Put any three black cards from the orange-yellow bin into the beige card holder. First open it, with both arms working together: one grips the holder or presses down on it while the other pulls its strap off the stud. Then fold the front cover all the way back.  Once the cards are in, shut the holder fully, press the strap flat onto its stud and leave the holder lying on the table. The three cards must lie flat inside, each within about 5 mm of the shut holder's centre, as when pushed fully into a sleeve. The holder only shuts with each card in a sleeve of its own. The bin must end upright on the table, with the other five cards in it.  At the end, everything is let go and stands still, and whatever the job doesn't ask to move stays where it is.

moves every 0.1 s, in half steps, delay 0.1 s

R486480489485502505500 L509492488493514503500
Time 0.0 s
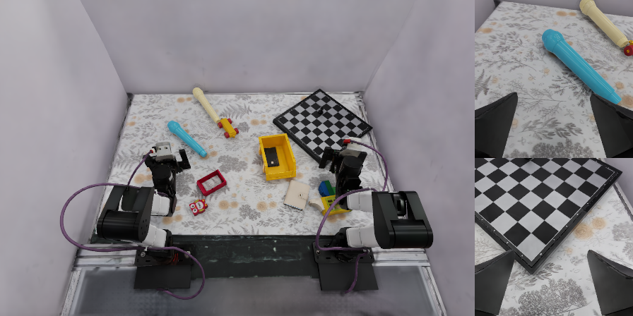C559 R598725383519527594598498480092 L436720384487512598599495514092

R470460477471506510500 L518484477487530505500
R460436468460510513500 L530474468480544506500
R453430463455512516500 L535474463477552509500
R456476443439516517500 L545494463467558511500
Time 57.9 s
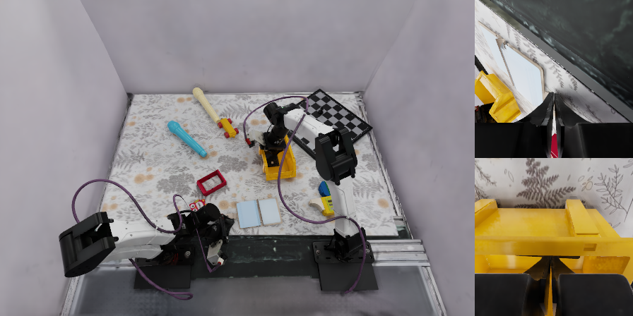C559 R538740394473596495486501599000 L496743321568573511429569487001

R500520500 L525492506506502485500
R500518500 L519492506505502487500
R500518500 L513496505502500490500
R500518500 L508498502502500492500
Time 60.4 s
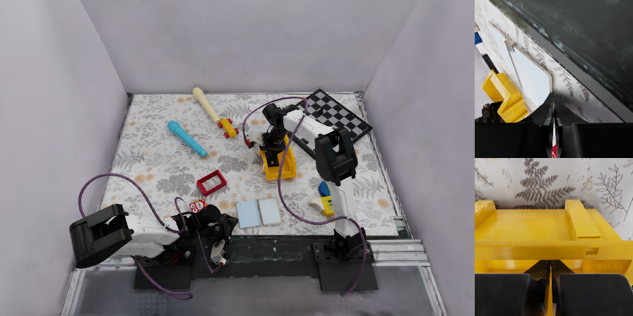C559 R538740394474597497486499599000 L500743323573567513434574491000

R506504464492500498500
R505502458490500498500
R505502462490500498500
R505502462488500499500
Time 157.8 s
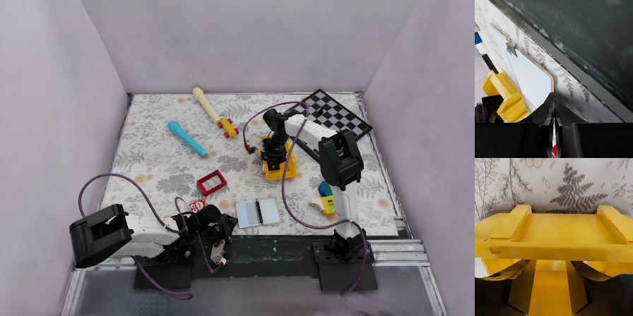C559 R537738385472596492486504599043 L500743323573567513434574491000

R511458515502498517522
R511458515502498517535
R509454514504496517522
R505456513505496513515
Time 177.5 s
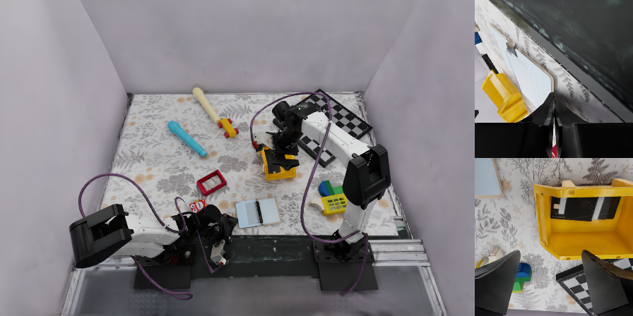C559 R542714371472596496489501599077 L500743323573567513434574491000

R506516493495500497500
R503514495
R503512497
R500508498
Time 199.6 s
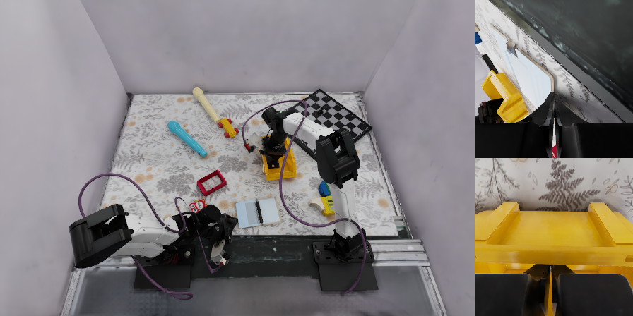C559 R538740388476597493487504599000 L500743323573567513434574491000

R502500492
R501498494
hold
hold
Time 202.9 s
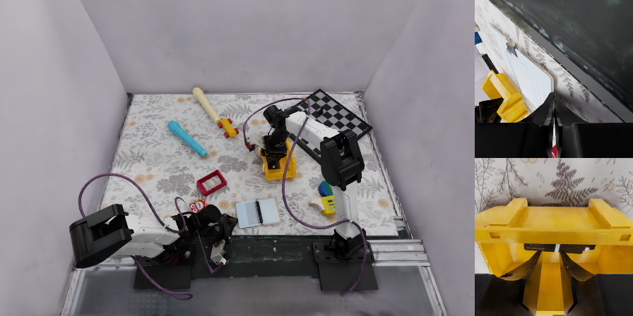C559 R538735387473596494486502599025 L500743323573567513434574491000

R508490502497500514540
R507492497495500513526
R505494495495498513540
R504496493493498513525
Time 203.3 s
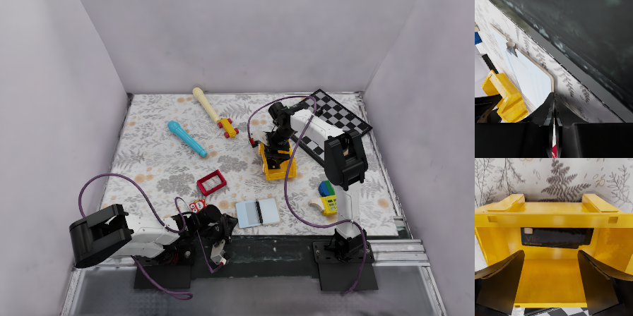C559 R539733388467594494486501599071 L500743323573567513434574491000

R504502491494498509517
R503506488493498505500
R503508488493498503500
R503508486
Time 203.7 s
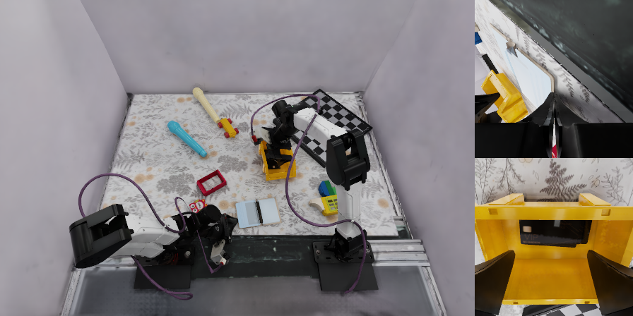C559 R539732389463593494486501599092 L500743323573567513434574491000

R503508486
R505508489
R507508489
R507508489
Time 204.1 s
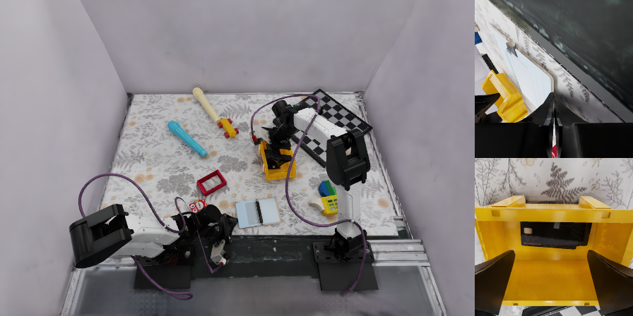C559 R539732388461592493485501599092 L500743323573567513434574491000

R506508493
R503506495
hold
hold
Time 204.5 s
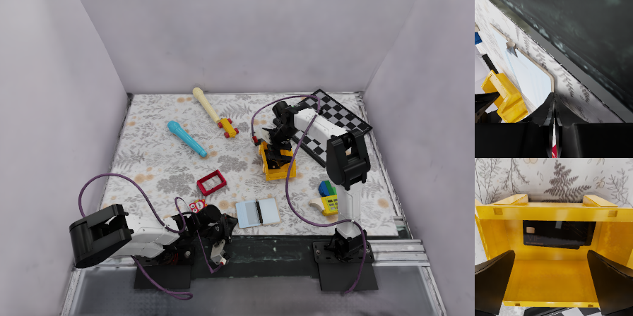C559 R539732387462592492485503599092 L500743323573567513434574491000

hold
R500514500502504492500
R500522502501508488500
R502528502502510484500
R503524507504510484500
R500528508504508484500
R498532508504508482500
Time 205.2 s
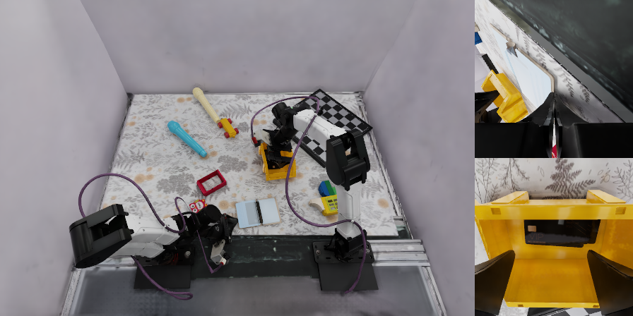C559 R540734387465593492488504599092 L500743323573567513434574491000

R500536510504510482500
R500542510503512480500
R500544508502510482500
R503540507501508486500
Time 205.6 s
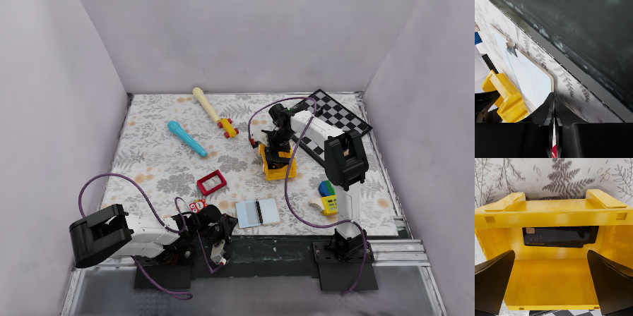C559 R540735387470595494491503600092 L500743323573567513434574491000

R502530509501506488500
R500524508502506490500
R500524508502504492500
R498522508502504492500
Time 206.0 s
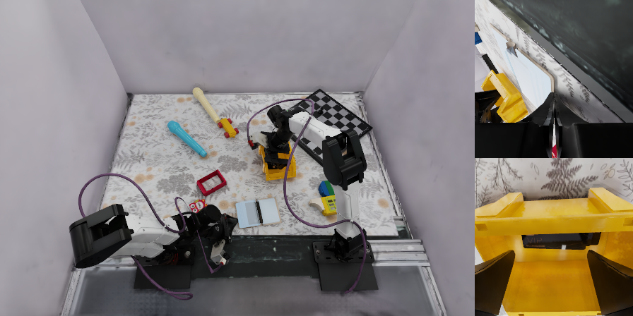C559 R540737387472596495493503600092 L500743323573567513434574491000

R498520508501502494500
R497514505
R497502505
R499496506
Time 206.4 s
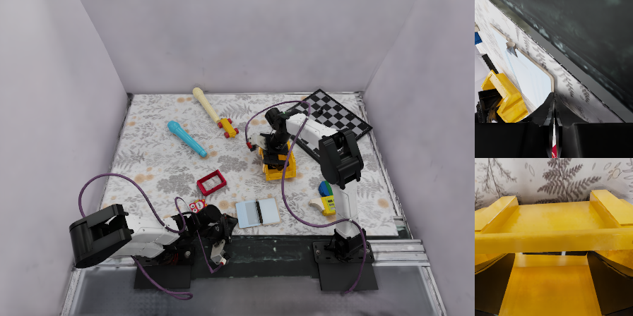C559 R540740387475597495494504600092 L500743323573567513434574491000

R499494504
R498494502
R500496502
R500496502
R500494502
R500496502
R498496502
R498496502
R500496502
R500496502
R500496502
R498496502
R500496502
R498498500
R498502500
R496506499498500500500
R497508497
R497508497
R497510495
R497510495
R497510495
R497510497
R497510495
R497510495
R497510495
R498508498
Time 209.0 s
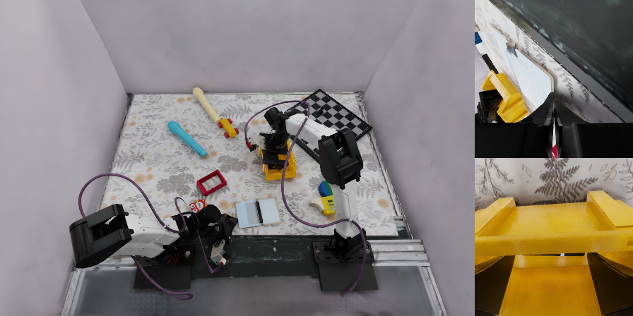C559 R540740388475597496494503600092 L500743323573567513434574491000

R498508498
R500506498
R501506496
R501506496
R501506496
R501506496
R501506496
R501506496
R501504496
R501504496
R501504496498500500495
R501504496498500500495
R501504496498500500495
R501504494498500500495
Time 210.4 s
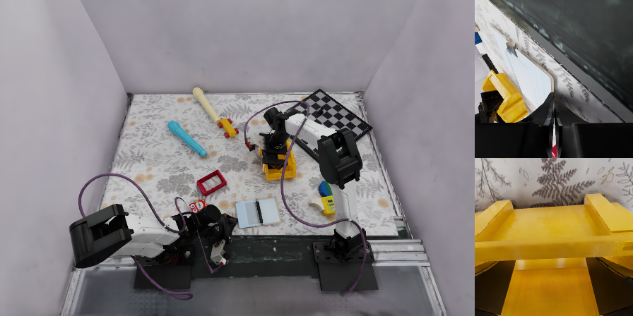C559 R539740388475597496494502600087 L500743323573567513434574491000

R503504495498500500495
R503504495
R504504493
R504504493
R503504495
R503504495
R503502495
R503502495
R501502494
R501502494
R501502494
R501502494
R501502494
R501502494
R503502495
R501502494
R501502494
R501502494498500500495
R501502494498500500505
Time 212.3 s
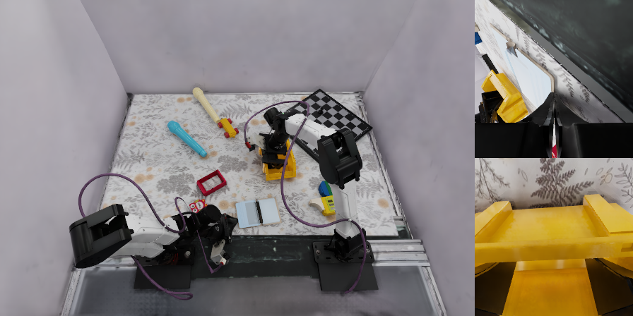C559 R539741389475597497494502600085 L500743323573567513434574491000

R501502494
R501502494
R501502494
R501502494
R501502494
R501502494
R501502494
R501502494
R501502494
R501502494
R501502494
R501502494
R501502494
R501502494
R503502495
R501502494
R501498496
R501496496
R501492496500500500500
R500488498
R500486498502500502500
R500482500
R500464500
R500448500
R500430500500500500500
R500416502
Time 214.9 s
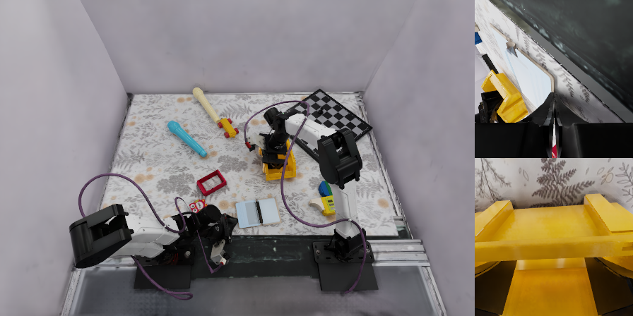C559 R540740388476597495494503600085 L500743323573567513434574491000

R495402513
R494400517505500503500
R495418513505500503500
R497438512507500504500
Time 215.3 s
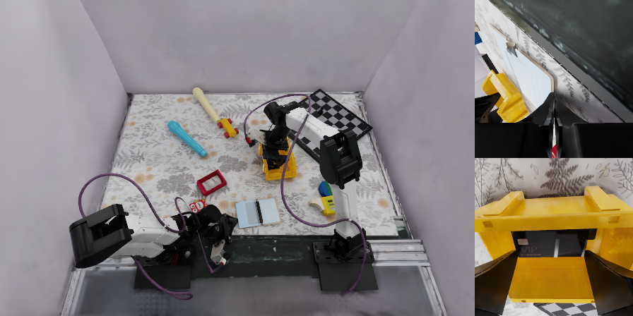C559 R539732388476597493494506600085 L500743323573567513434574491000

R500460508506500501500
R500464510508500502500
R497464514509500504500
R496464518511500505500
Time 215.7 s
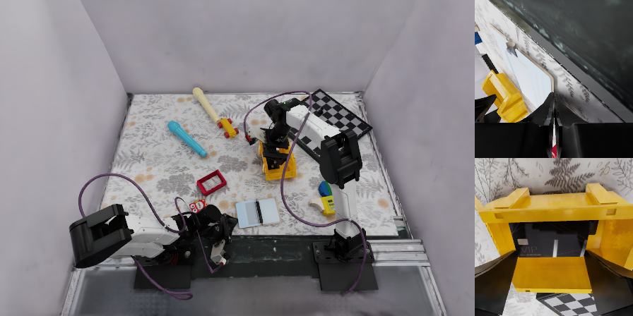C559 R540730387477597491494508600085 L500743323573567513434574491000

R494466519511500505500
R496468518511500505500
R497474512507500504500
R501482506
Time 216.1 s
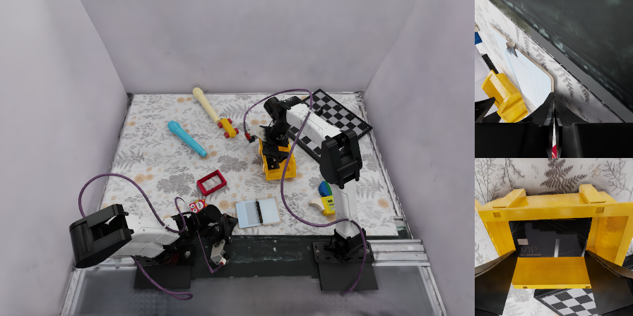C559 R539728388476597493494505600085 L500743323573567513434574491000

R501482504
R501486504
R503488503
R502494502
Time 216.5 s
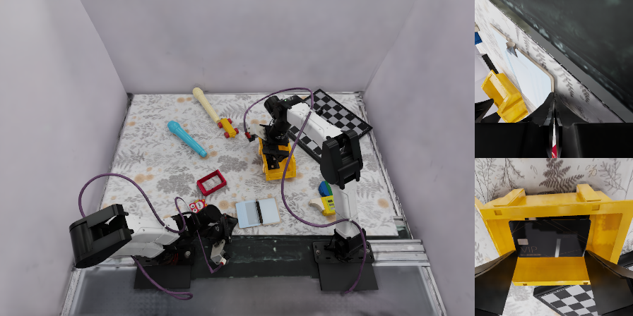C559 R539726389475597495494504600085 L500743323573567513434574491000

hold
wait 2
R506476475500498498500
R510450447
R516452420500494500500
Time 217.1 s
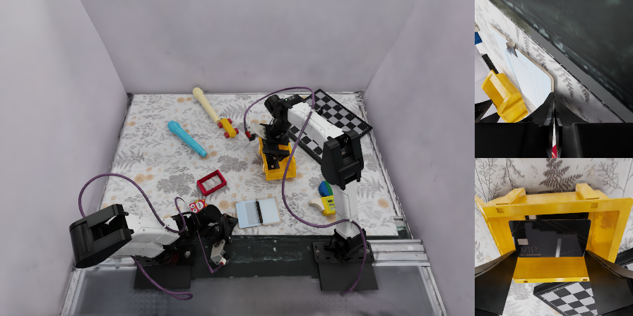C559 R539724388475597496494503600085 L500743323573567513434574491000

R519468398498492498500
R518498393497490497500
R513520398495490495500
R509530406497492497500
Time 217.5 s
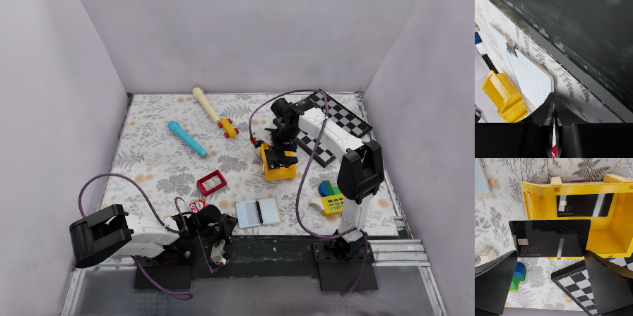C559 R543715373474597496490502599085 L500743323573567513434574491000

R505528417498492498500
R494532419
R485538421
R483546422
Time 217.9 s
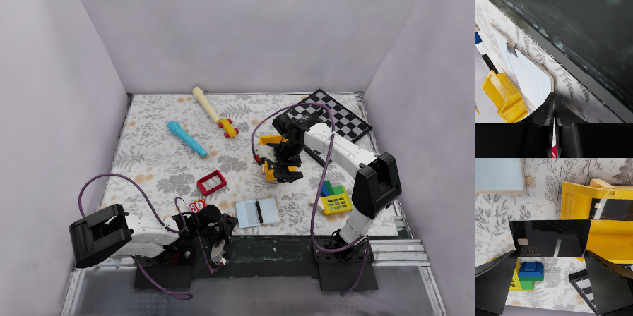C559 R544716359475597494485502599085 L500743323573567513434574491000

R481552424
R478552427500506498500
R477554429500508498500
R475558437501508496500
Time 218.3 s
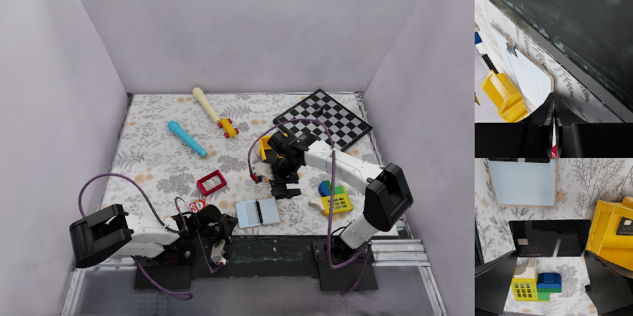C559 R540721345475596492482503598085 L500743323573567513434574491000

R479560450503508497500
R482560463503510497500
R487552475503510497500
R488546489502508498500
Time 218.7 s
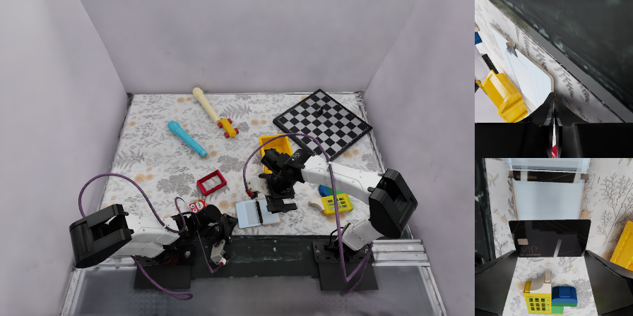C559 R537727336475596492483504598085 L500743323573567513434574491000

R490544498502508498500
R494546501503506497500
R497548497501504494500
R497548497501502494500
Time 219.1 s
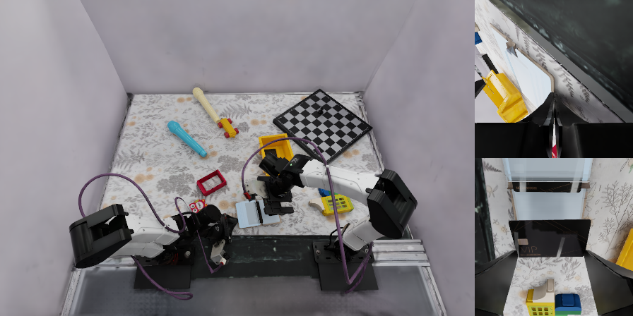C559 R535730336473596494485502599085 L500743323573567513434574491000

R499550496500502492500
R501554496498502491500
R501552494498502491500
R505548495498502491500
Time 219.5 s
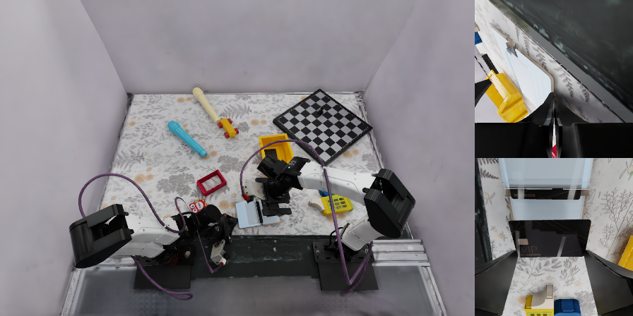C559 R534732336472596495485501599085 L500743323573567513434574491000

R506540493498502491500
R507536495498504491500
R510536494498504491500
R510536494498502491500
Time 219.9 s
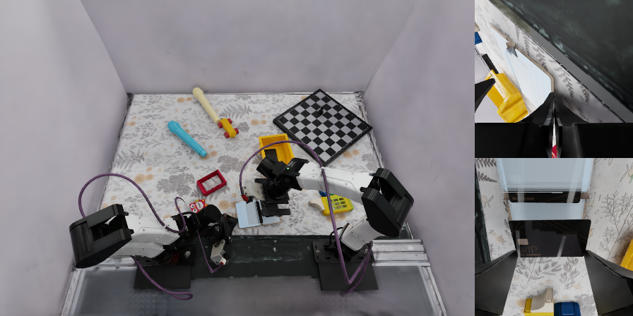C559 R533733336472596495485501599084 L500743323573567513434574491000

R512536494498502489500
R510530494498502491500
R505518497
R502506500
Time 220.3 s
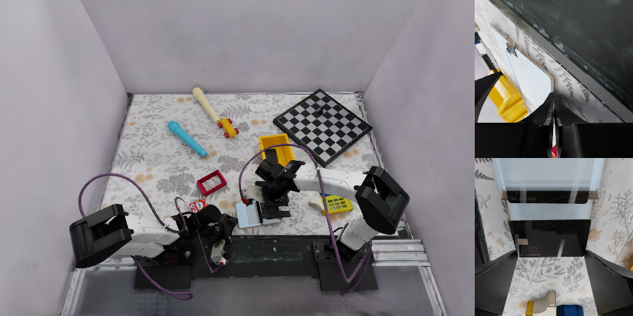C559 R534737335475597494486503599084 L500743323573567513434574491000

hold
hold
hold
hold
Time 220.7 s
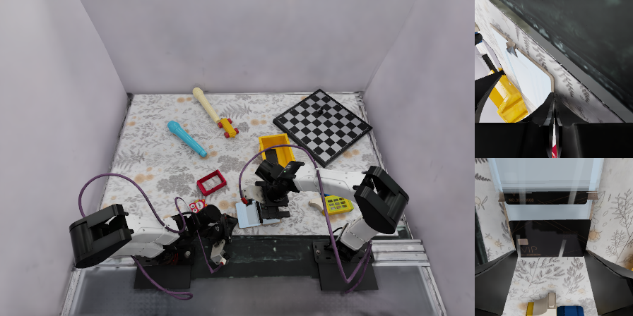C559 R534738335475597495486502599084 L500743323573567513434574491000

R493502496501500496500
R487506493
R481508492503502495500
R484504498
R481500504
R480500506
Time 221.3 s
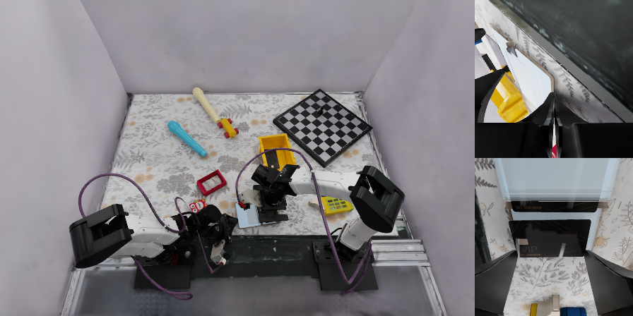C559 R533740333479598495486502599084 L500743323573567513434574491000

R480498506
R478498507
R475498509
R477496509
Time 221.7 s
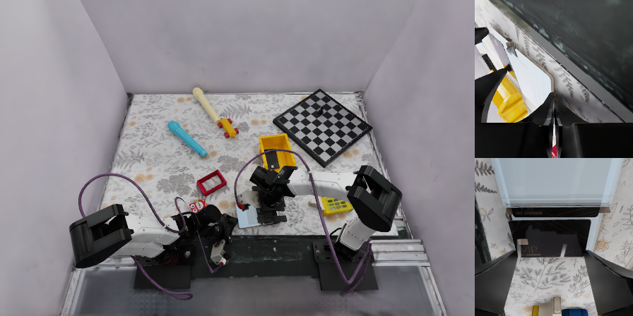C559 R532741332480598495487502599084 L500743323573567513434574491000

R479494510
R479488512
R481488512
R481488512
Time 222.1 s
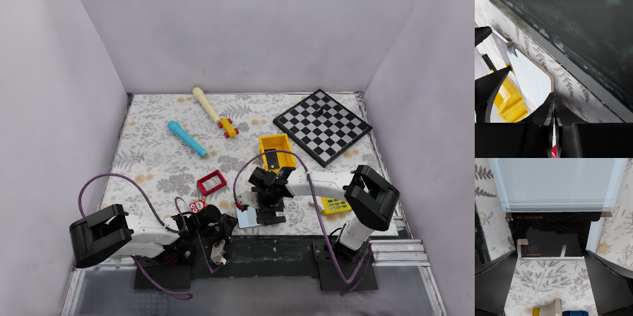C559 R532742332480598495487503599084 L500743323573567513434574491000

R481488510
R484490509
R490494506
R495496503
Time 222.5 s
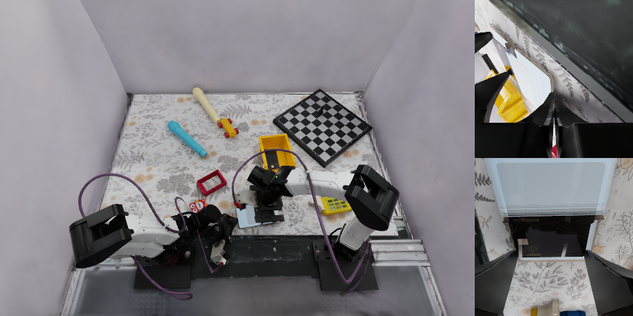C559 R530741333478598496487501599084 L500743323573567513434574491000

hold
hold
hold
hold
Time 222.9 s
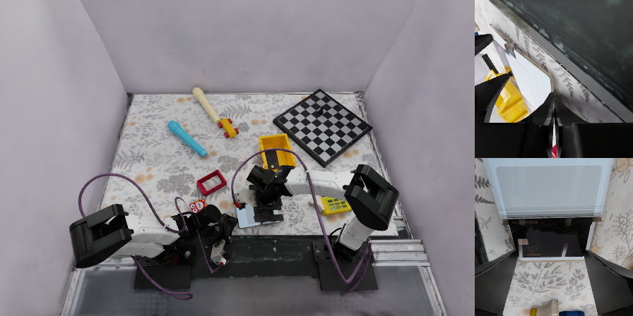C559 R529740333478597496487501599084 L500743323573567513434574491000

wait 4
R504500501500500498500
R508500500
R512500501501500496500
R514500501499500494500
R518502502500500492500
R520502503500500492500
R518502502499500494500
R516502500499498494500
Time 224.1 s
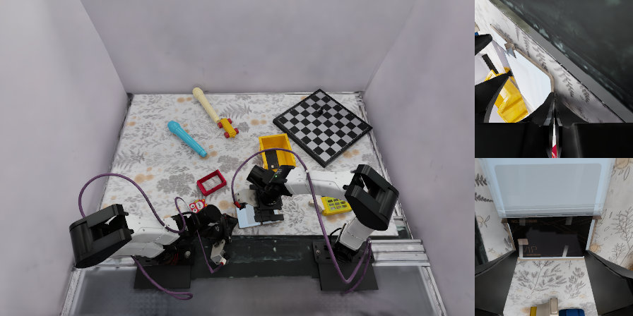C559 R530740334479598497487500599084 L500743323573567513434574491000

R515502499499498494500
R515502499
R514502501
R510502500
